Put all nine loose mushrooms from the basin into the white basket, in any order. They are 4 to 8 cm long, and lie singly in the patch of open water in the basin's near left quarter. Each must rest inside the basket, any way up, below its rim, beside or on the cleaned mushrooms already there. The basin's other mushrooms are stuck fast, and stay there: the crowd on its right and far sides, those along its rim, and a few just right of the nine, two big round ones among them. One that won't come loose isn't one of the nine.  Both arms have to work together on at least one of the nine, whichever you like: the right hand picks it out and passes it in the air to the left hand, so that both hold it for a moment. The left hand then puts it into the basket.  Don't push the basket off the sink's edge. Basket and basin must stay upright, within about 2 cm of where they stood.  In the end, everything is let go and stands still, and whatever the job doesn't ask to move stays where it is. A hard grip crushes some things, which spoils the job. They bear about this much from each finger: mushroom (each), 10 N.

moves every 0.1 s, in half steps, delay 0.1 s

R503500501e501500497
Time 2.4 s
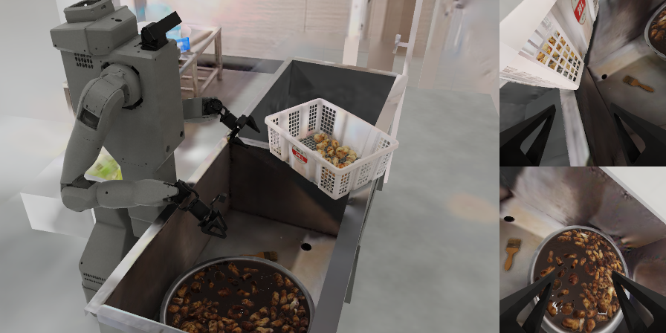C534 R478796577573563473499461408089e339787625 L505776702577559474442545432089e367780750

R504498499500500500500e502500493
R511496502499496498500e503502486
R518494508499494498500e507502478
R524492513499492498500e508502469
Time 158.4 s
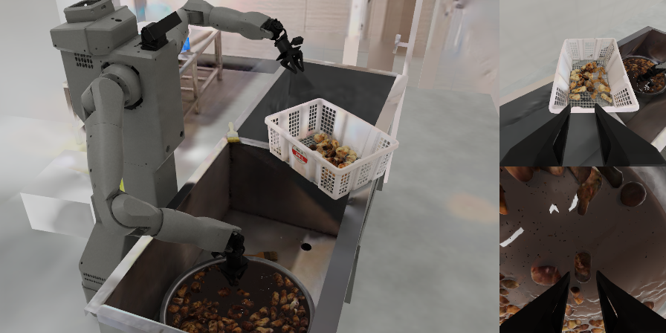C534 R485857574500600500569500572041e400745539 L554712735548561437420501440039e438682829

R498518501
R496518501
R495516504
R495512504
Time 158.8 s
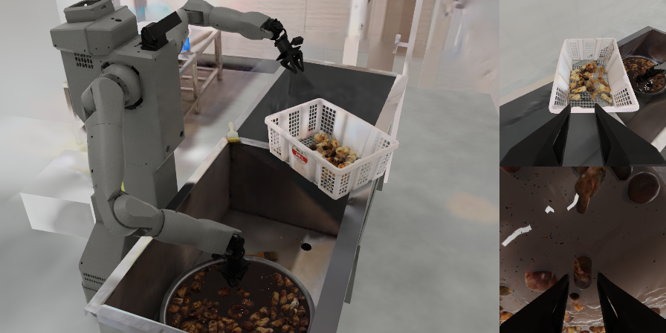C534 R485860574501600500569500572041e400746540 L554712735548561437420501440039e438682829

R496506501
R496502501
hold
R496502501
hold
R498502501500498500495
R498500501500498500495
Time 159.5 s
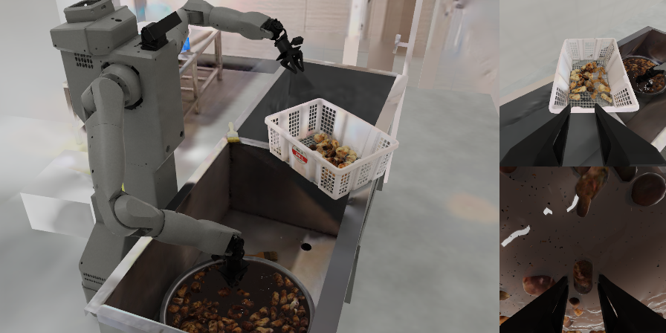C534 R485861574500600500569500573039e400747540 L554712735548561437420501440039e438682829

R500500500500500500492
R502500499500500500492
R500500500500500500492
R500498500500500500492
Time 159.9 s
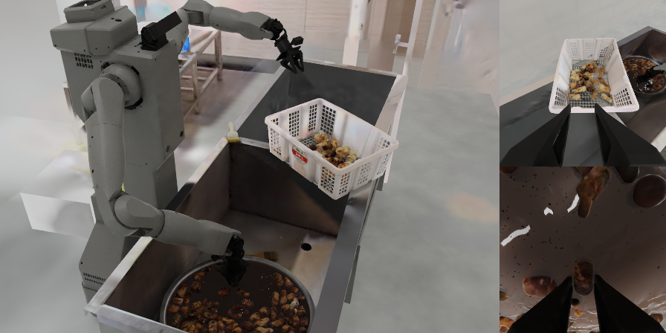C534 R485861574500600500569500573027e400747540 L554712735548561437420501440039e438682829

R500498500500500500493
hold
hold
hold
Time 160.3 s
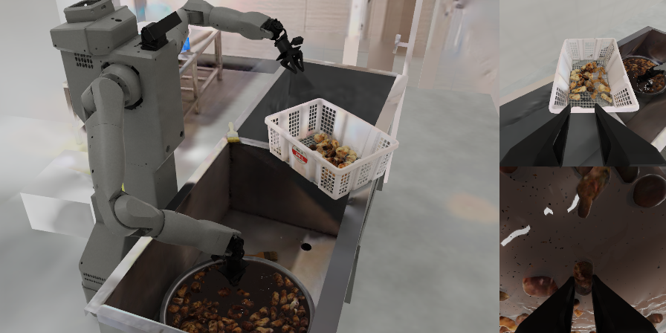C534 R485861574500600500569500573022e400746540 L554712735548561437420501440039e438682829

R500486500
R502474499
R505452507
R510432503
R524408514502502495500
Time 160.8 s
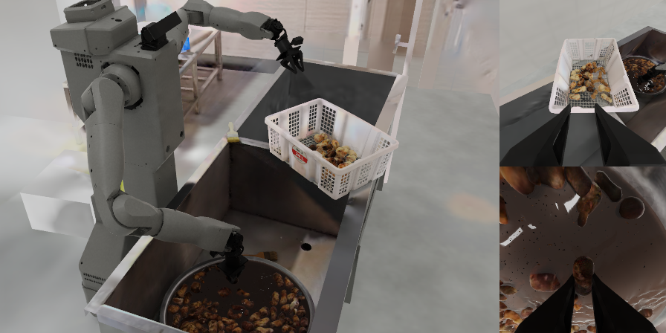C534 R484854577499600501568500573022e399744538 L554712735548561437420501440039e438682829

R533396520505504490500
R537390531506504487500
R536392534508504486500
R531410533508502486500
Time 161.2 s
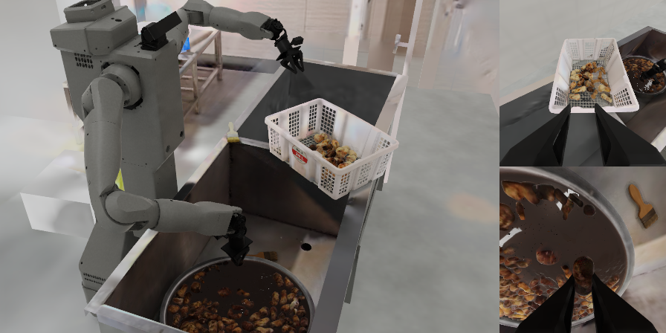C534 R491833583507600505570492571022e398738534 L554712735548561437420501440039e438682829

R529426528507502489500
R513462512
R505486502
hold
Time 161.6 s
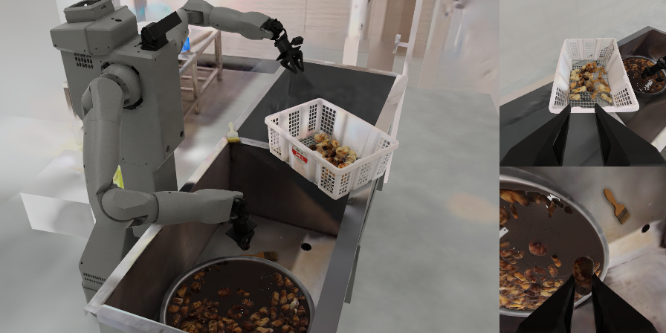C534 R495823587512599508569486571022e398735532 L554712735548561437420501440039e438682829

R497500497
R497500497
hold
hold
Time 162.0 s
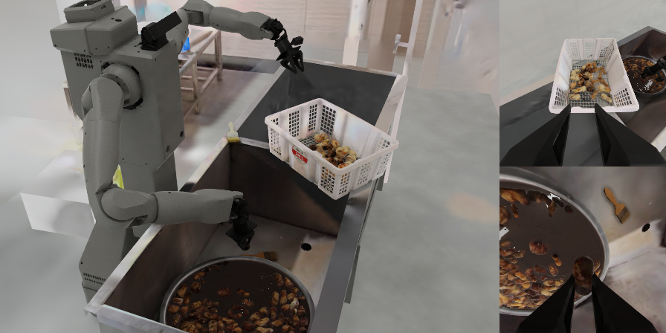C534 R495823586512599508570486570022e398735532 L554712735548561437420501440039e438682829

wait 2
R509476512500500496500
R519454523504502492500
R533428539507502489500
R548408544507502485500
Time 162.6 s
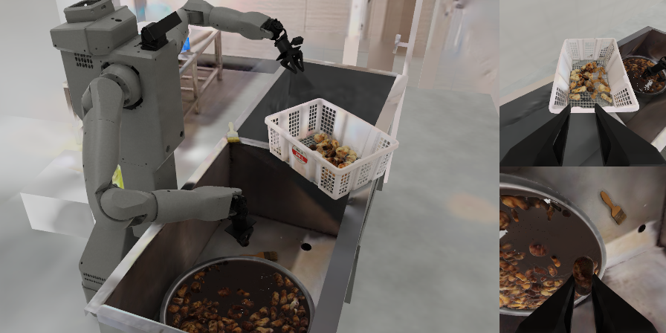C534 R496817591515598510570483569022e399734532 L554712735548561437420501440039e438682829

R555398550509502484500
R553398557511502483500
R554402561511502483500
R554402565509500484500
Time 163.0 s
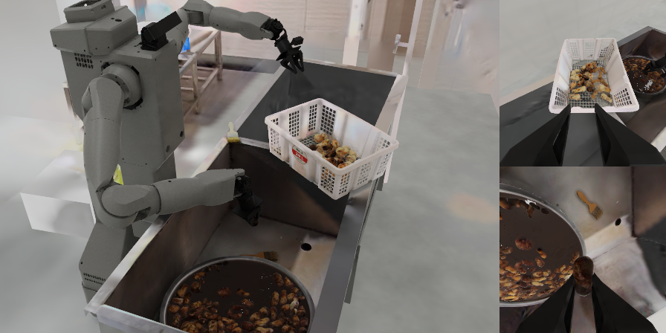C534 R506797600526595515570471565022e403732532 L554712735548561437420501440039e438682829

R555404567509500484500
R557404568511502483500
R557406568511502483500
R558408570511502483500
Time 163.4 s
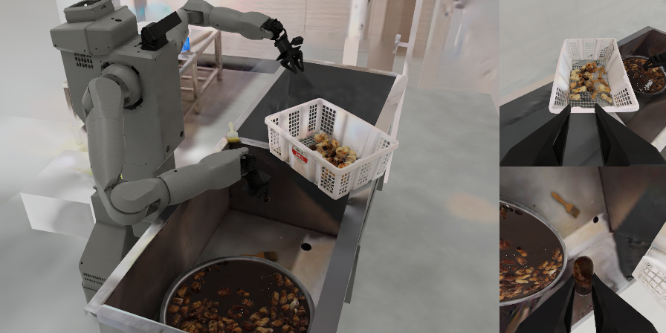C534 R516779612536591521568459561022e411731534 L554712735548561437420501440039e438682829

R557408573511500483500
R557410575509500484500
R560412576510500486500
R563412579512500485500
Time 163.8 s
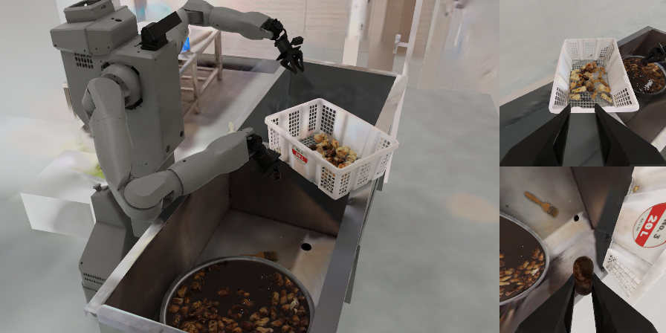C534 R527763625545585526564449557022e423730539 L554712735548561437420501440039e438682829

R565414578510502486500
R562416577508502486500
R559426574505502490500
R555434569501502491500
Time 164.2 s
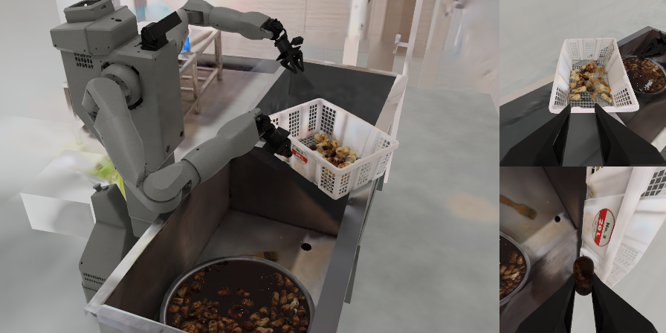C534 R539748639552580530561441553022e436728548 L554712735548561437420501440039e438682829

R548444561498502494500
R544450556
R543454554497502497500
R545458554
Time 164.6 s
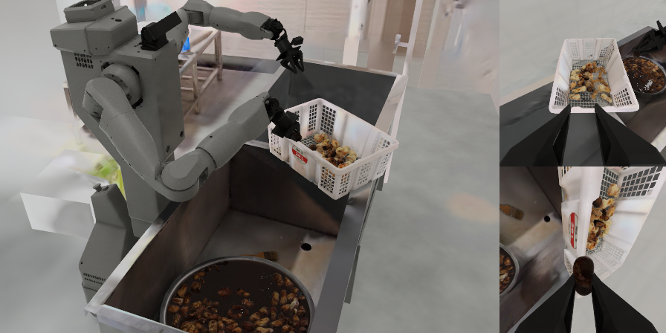C534 R547739649554580527561441552022e448725557 L554712735548561437420501440039e438682829

R547460557497502497500
R545466558496502500500
R545472560496500501500
R547474564497500503500
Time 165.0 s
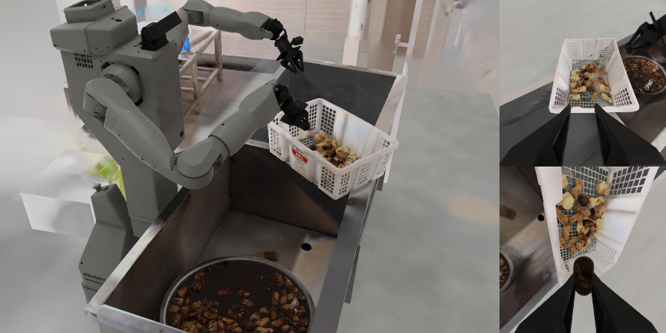C534 R556733659554581524563442552022e459720568 L554712735548561437420501440039e438682829

R547484564496500506500
R546492566496500506500
R543506565496500506500
R542518561496500508500
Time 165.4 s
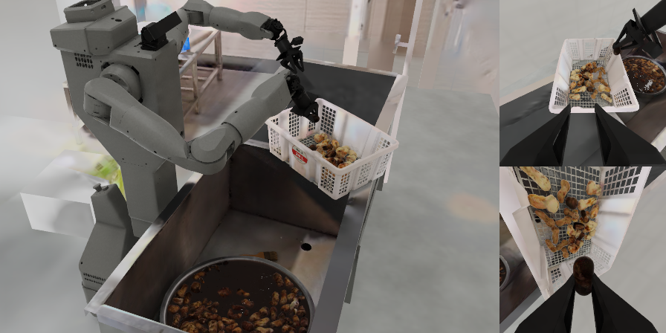C534 R566732670551584521566446553022e468716580 L554712735548561437420501440039e438682829

R537534555496500508500
R533542550496500508500e527492562
R527552543495500508500e521496556
R526552535495502508500
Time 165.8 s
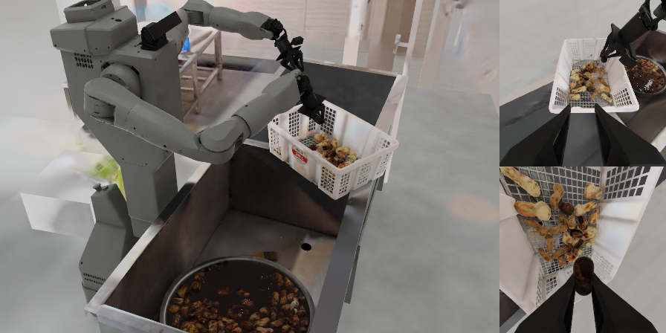C534 R572742678544588517571454554022e473716592 L554712735548561437420501440039e438682829

R520556531496502508500
R517562528496500508500
R510572522496500508500
R507574519496502508500
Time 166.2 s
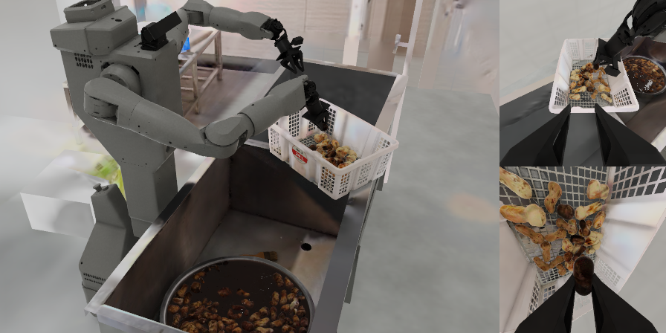C534 R576753682540591514574459554022e475718601 L554712735548561437420501440039e438682829

R506572515496502508500
R505568513496500506500
R502540512
R501536508499500503500
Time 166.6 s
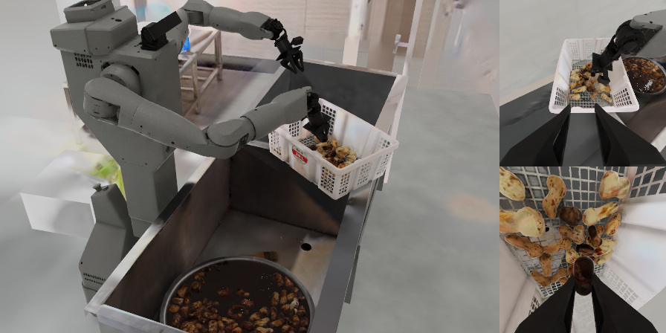C534 R576767684535593512577464553022e475722606 L554712735548561437420501440039e438682829

R504538505e500502513
R504538505498500501500e502502512
R501526504
R503516508
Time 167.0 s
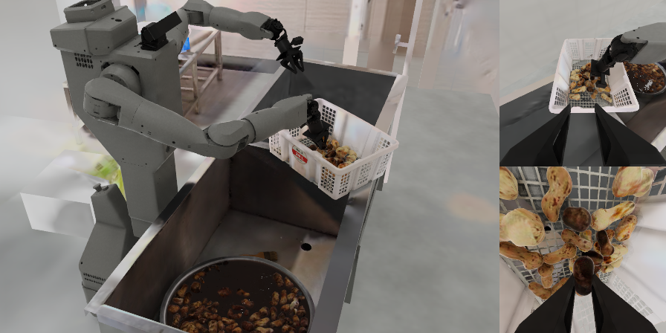C534 R576774683534594510578466553022e474723608 L554712735548561437420501440039e438682829

R503516508
R500516506
R499518503
R499518503
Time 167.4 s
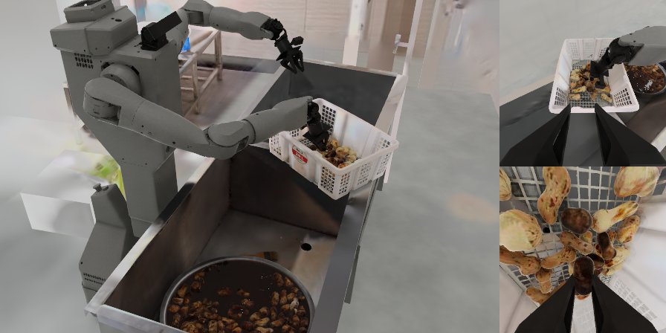C534 R576777684534593511577465553022e474724609 L554712735548561437420501440039e438682829

R501516504
R503514503
R502510506
R500504506
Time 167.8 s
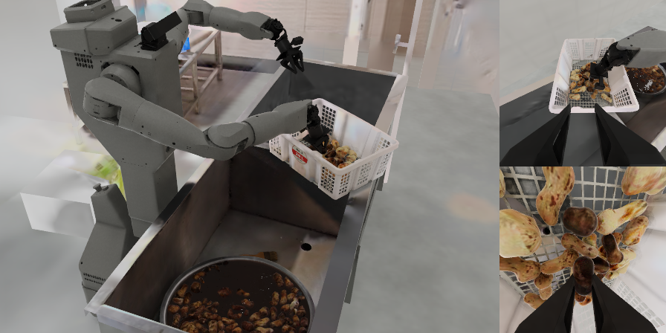C534 R577780684534593511578466553022e474726610 L554712735548561437420501440039e438682829

R502500506
R501498504
R501498504
R501498504
R501500504
R501498504
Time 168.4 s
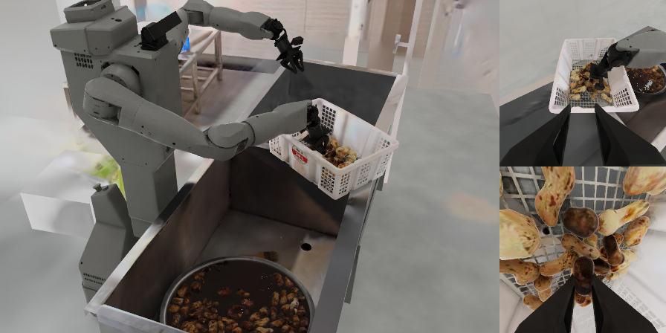C534 R577780684534593511577465553022e474726610 L554712735548561437420501440039e438682829

hold
hold
hold
hold
R500502500501500502515
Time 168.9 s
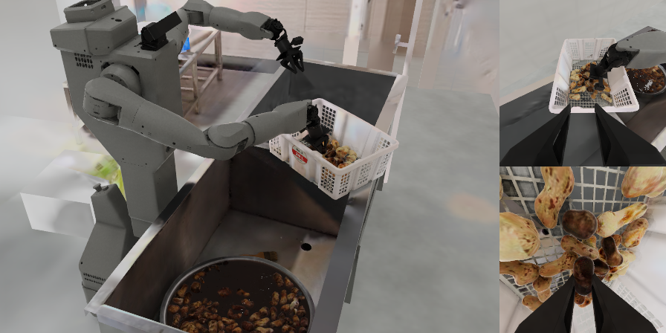C534 R577780684534593511577465554022e474726610 L554712735548561437420501440039e438682829

R500500500501500502515
R498500501500500500509
R498498501
hold
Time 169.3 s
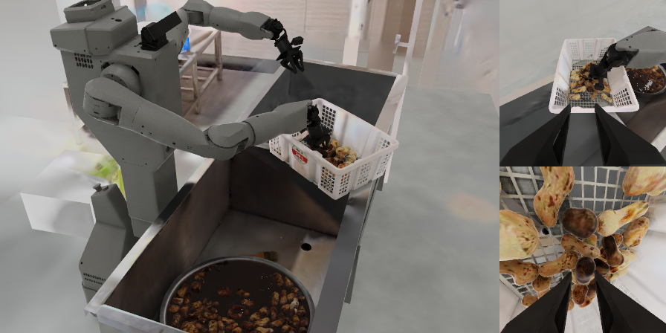C534 R577780684534593511577465554036e474726610 L554712735548561437420501440039e438682829

hold
R500486500
R500472500
R502448499
R504424499501500497500
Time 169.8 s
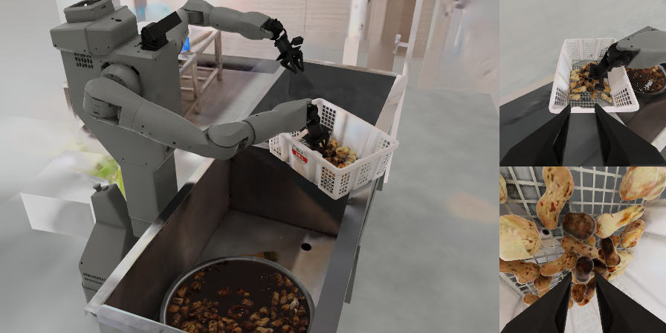C534 R576776685534593511577466554036e474724609 L554712735548561437420501440039e438682829

R504398492503498490500
R500384487504494488500
R493380475505494485500
R490380467506494483500
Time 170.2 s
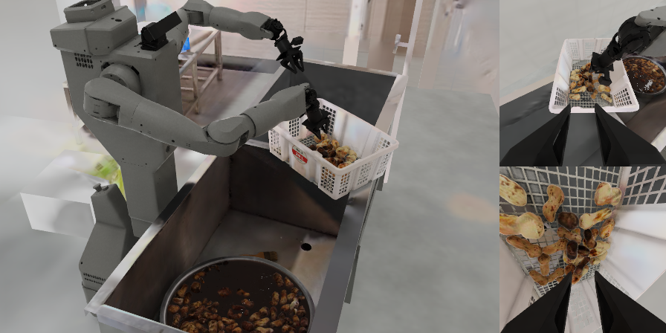C534 R575755685540590515572458556036e475717601 L554712735548561437420501440039e438682829

R479388450505494483500
R470396436505494485500e480458405
R466426431504496488500e474468405
R469448428502498489500
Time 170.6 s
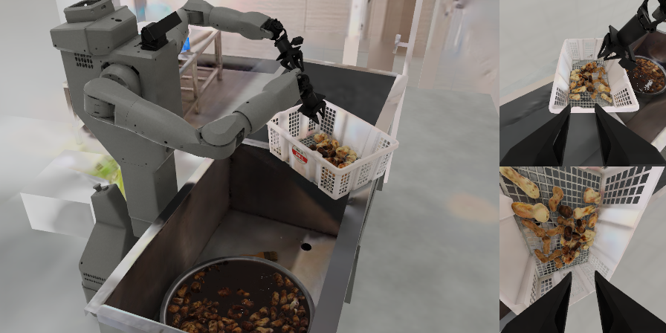C534 R569735676548585521564450558036e472711587 L554712735548561437420501440039e438682829

R479474454502498493500
R475494454500498496500
R467496450502496493500
R457502441504496492500
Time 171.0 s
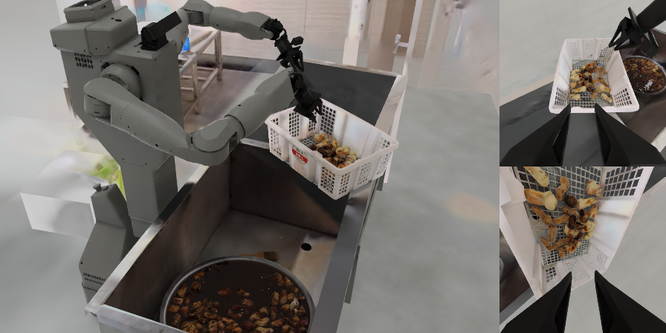C534 R563731668552582523560446559036e466710574 L554712735548561437420501440039e438682829

R462512425504498492500
R464520424
R462528431501498497500
R463528439501496497500
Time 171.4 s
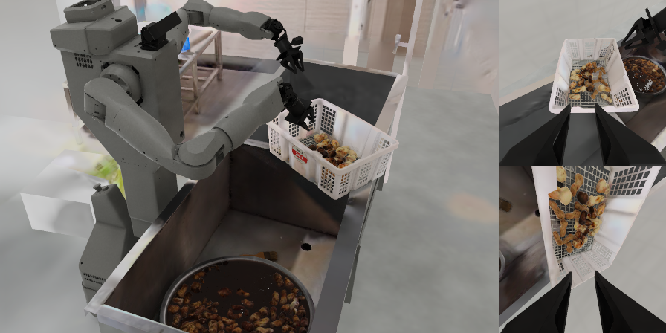C534 R556734654555580526557442558036e456714561 L554712735548561437420501440039e438682829

R463532439502494499500
R463536439
R464538437501498502500
R463540441501496502500
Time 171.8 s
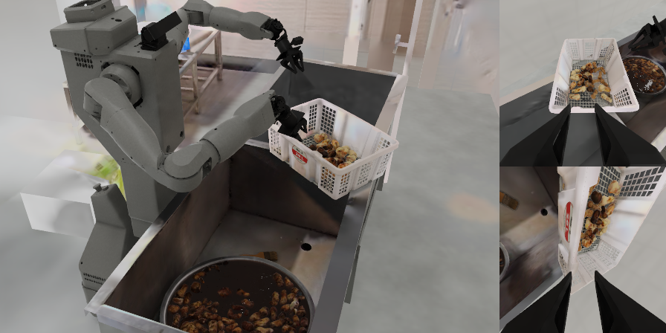C534 R549740644554579528555441560036e446717551 L554712735548561437420501440039e438682829

R464542443501496502500
R464544443498496505500
R464546443496496508500
R465548447495496508500
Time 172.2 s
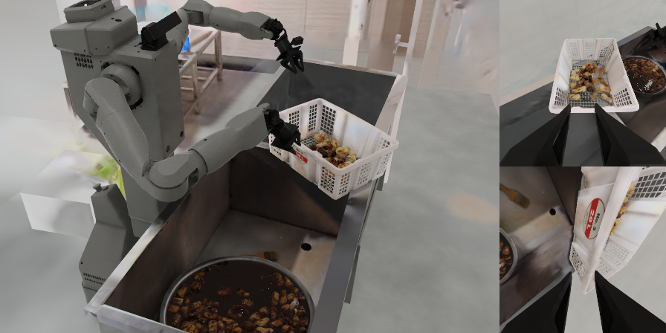C534 R543748633551581529554443562036e437719544 L554712735548561437420501440039e438682829

R464548447495498508500
R464550449493498509500
R464550449492496507500
R466550449492496507500
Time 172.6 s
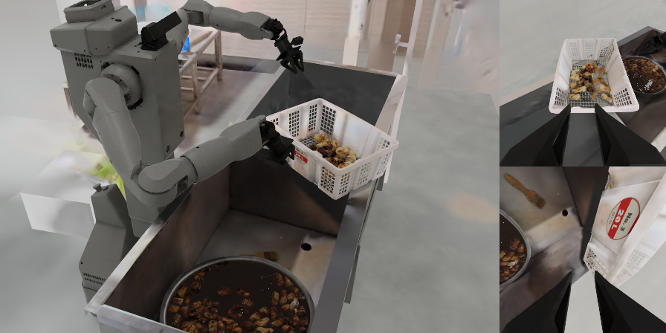C534 R536757624546585527555449566036e429720539 L554712735548561437420501440039e438682829

R466550449491496510500
R466550449493498509500
R467550450493498509500
R466554449493496509500
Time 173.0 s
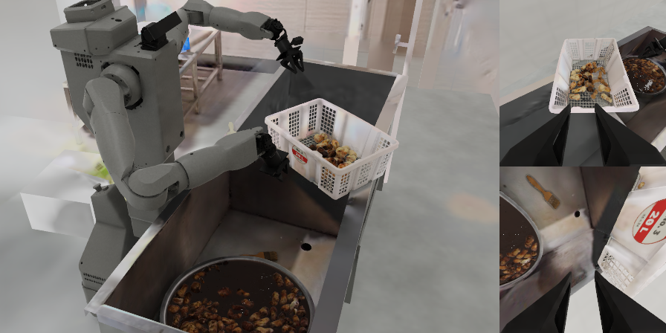C534 R530767615540588524556456570036e423721535 L554712735548561437420501440039e438682829

R468554452493496509500
R467554450491498510500
R469552450493498509500
R469552452493496509500
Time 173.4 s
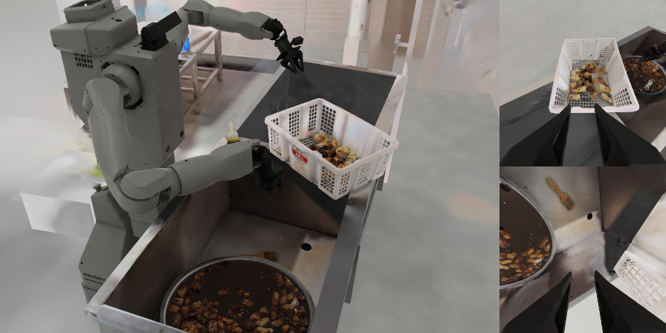C534 R523777607534592521556463574036e417721532 L554712735548561437420501440039e438682829

R469554450493496509500
R469556452493498509500
R469556452493498509500
R469558452493496509500
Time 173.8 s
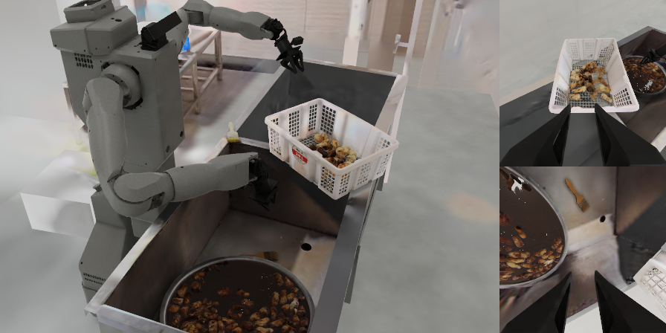C534 R518787597527595516557471577036e412722531 L554712735548561437420501440039e438682829

R470556453493496509500
R470556453493498509500
R471556455493496509500
R471558455493496509500
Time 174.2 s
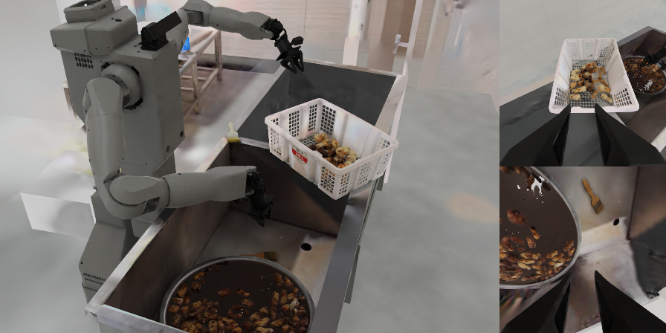C534 R512798589521597512555478580036e408723530 L554712735548561437420501440039e438682829

R469558456493498511500
R470558458495496510500
R471558457495496508500
R471560455493498509500
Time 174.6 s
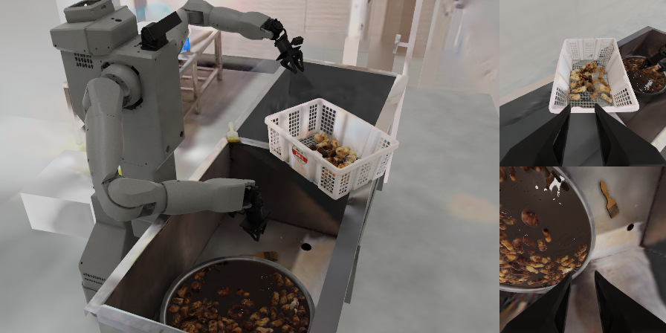C534 R507809581515599509554485583036e406725530 L554712735548561437420501440039e438682829

R470560458493496511500
R471560462493496511500
R474560463493496509500e490528508
R474562465495496508500e489532510
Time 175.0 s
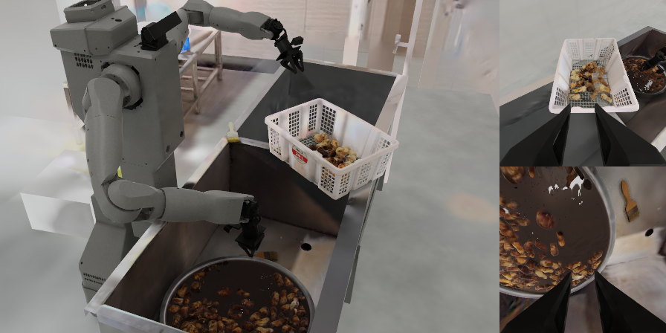C534 R502821572508600503553493584036e404728530 L554712735548561437420501440039e438682829

R470568471495496510500
R473568472495496510500
R477564472496496508500
R487538483
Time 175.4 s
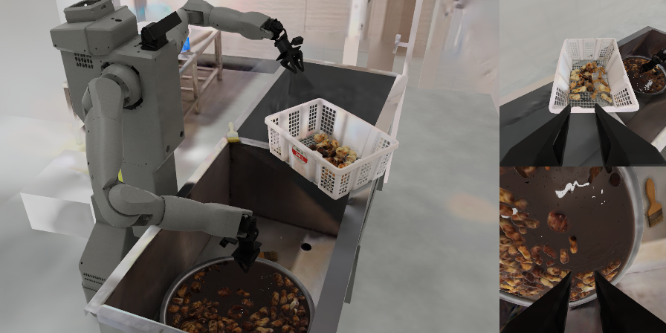C534 R497834565502600500551498586036e403732532 L554712735548561437420501440039e438682829

R487534488
R490538489501498502500e493524511
R488540485e494526513
R485534493500498504500
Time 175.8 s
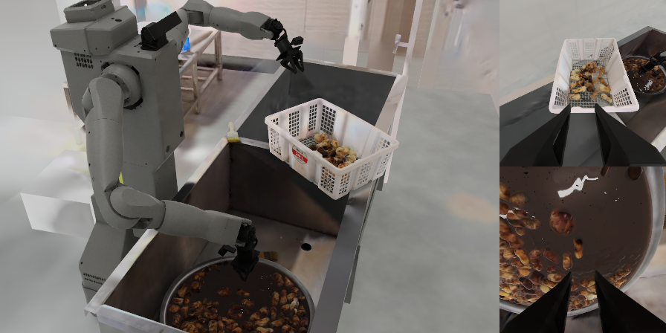C534 R496840562501600500551499586036e403735534 L554712735548561437420501440039e438682829

R489528498
R497522499
R500518500
R497518499
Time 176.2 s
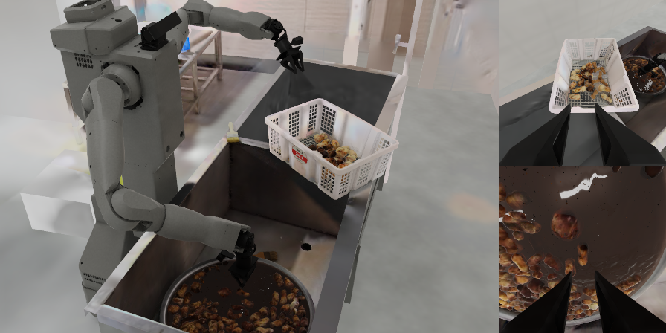C534 R495844562500600500550500586036e403737535 L554712735548561437420501440039e438682829

R495518498
R493520498
R494518500
R496514500
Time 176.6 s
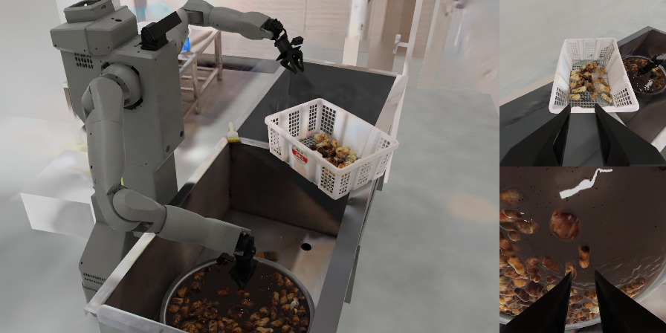C534 R494847561500600500550500586036e403738535 L554712735548561437420501440039e438682829

R498508501
R498504501
hold
hold
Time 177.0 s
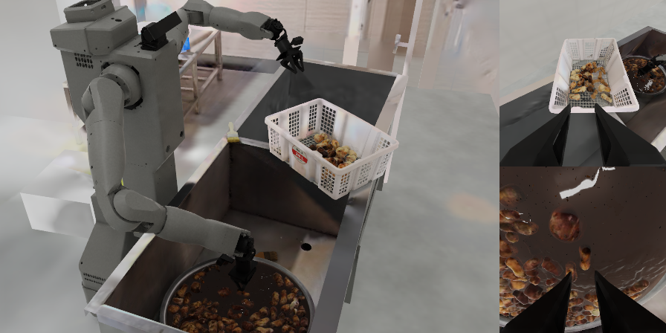C534 R494848561500600500550500586036e404739536 L554712735548561437420501440039e438682829

R501510504
R502518506
R500532506
R498536507
R495534504
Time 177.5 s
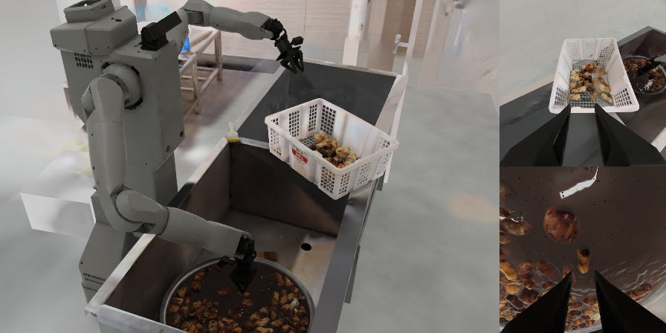C534 R494853561500600500550500587036e405741537 L554712735548561437420501440039e438682829

R497526503
R500520500
R501518502
R501516502e498516511
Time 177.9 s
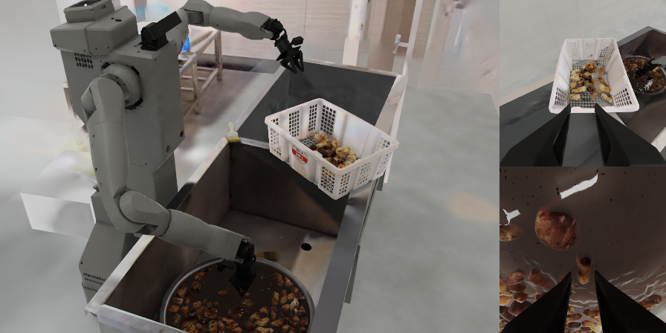C534 R494857561500600500550500587036e406743539 L554712735548561437420501440039e438682829

R499518503e497518510
R495520504
R496516501
R500506500
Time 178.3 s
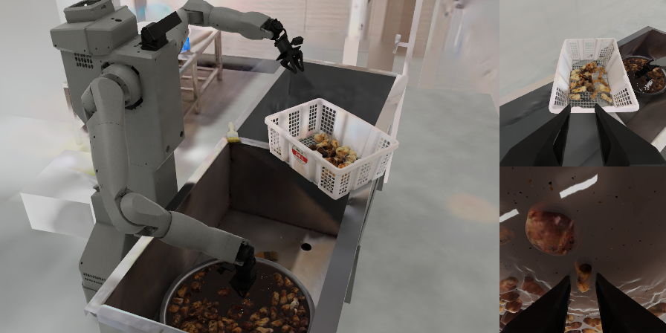C534 R494860562500600500550500587036e406745541 L554712735548561437420501440039e438682829

R501502502
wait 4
R500500500500500500495
R500500500500500500495
R500500500500500500492
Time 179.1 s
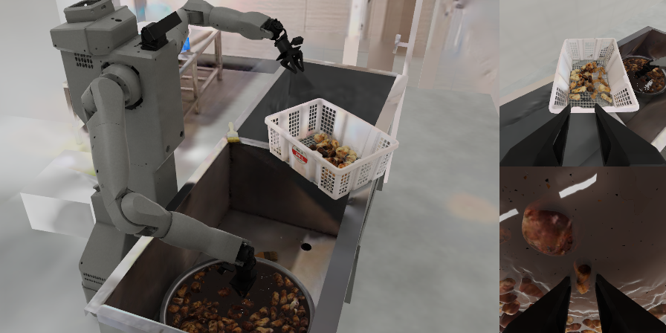C534 R494860562500600500550500587031e406746541 L554712735548561437420501440039e438682829

R497500499500500500492
R500500500500500500492
R499500498500500500492
R500500500500500500494
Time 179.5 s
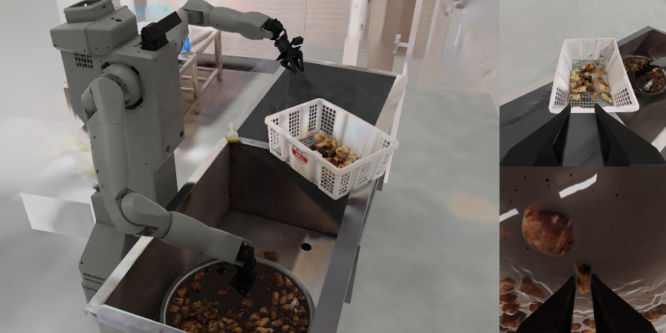C534 R494860562500600500550500587018e406746541 L554712735548561437420501440039e438682829

hold
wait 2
R500486500
R500474500
R507450508
